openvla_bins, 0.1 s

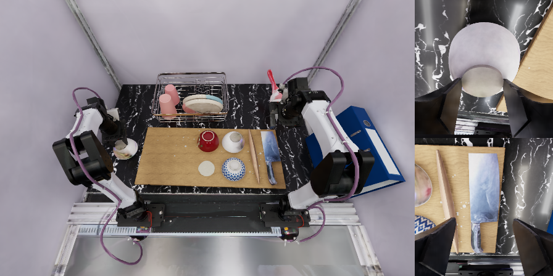R 319 -55 807, 1 12 99, 100 -1 -1, 77. L -416 22 875, -3 32 95, 98 -19 9, 55. Camera 854, -1 -51 -86

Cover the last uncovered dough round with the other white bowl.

128 128 128 128 128 128 227 137 129 126 128 128 127 119
